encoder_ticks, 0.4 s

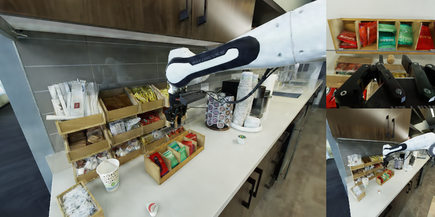R joints 7 23 1 -81 -3 110 0, 700 90 212, 8 -2 -100, -15 99 -3, 44. Camera 242 452 493, 80 -50 -32, -54 -84 -4
2132,2312,2059,1129,2016,3297,2043,44

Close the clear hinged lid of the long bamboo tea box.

2132,2313,2057,1130,2011,3292,2045,44
